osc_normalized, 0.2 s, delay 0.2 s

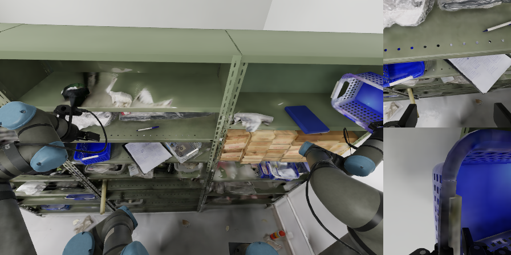R 449 -933 935, 59 -76 28, 81 56 -18, 13. L 373 406 811, 49 -1 -87, -1 -100 0, 88. Camera -61 -56 1361, 70 0 -72, 4 -100 3

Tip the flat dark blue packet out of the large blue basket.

[-0.295, -0.113, -0.082, 0.232, 0.043, -0.032, 1.00, 0.000, 0.000, 0.000, 0.000, 0.000, 0.000, -1.00]
